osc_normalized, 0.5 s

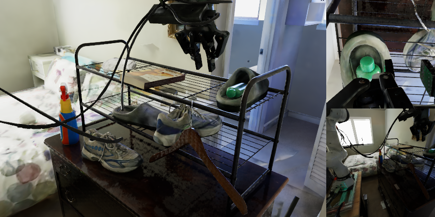R 627 -239 429, 32 2 -95, -13 99 -2, 34. Camera 112 -642 576, 63 68 -38, 73 -68 0

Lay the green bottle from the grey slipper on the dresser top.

[0.129, -0.141, 0.037, 0.018, -0.034, 0.022, 0.24]
